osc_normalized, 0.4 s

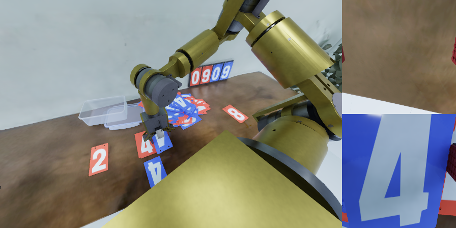R 314 -158 54, 3 -8 -100, 24 97 -7, 75. L 439 437 105, 0 0 -100, -1 -100 0, 83. Base. Head -35 48. Camera 51 -34 557, 54 -38 -75, -59 -81 0

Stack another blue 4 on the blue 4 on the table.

[-0.551, 0.508, -0.224, 0.134, 0.044, 0.025, -0.70, 0.000, 0.000, 0.000, 0.000, 0.000, 0.000, -1.00, 0.000, 0.000, 0.000, 0.000, 0.000]
